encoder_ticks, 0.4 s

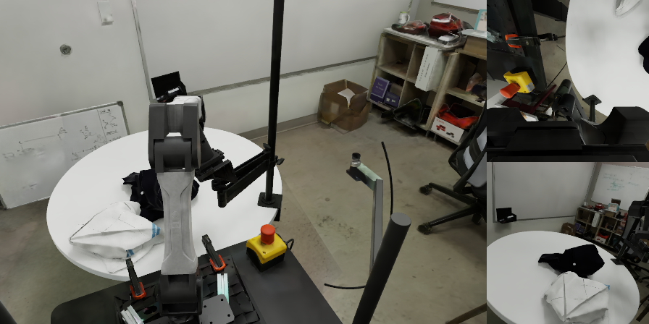R joints -22 121 102 -79 21 -115, 328 -239 246, -27 -28 -92, 96 4 -29, 56. Camera -391 38 847, 74 -33 -58, -41 -91 0
1797,3429,3204,1149,2288,735,56

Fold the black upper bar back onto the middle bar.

1773,3306,3102,1272,2248,724,54
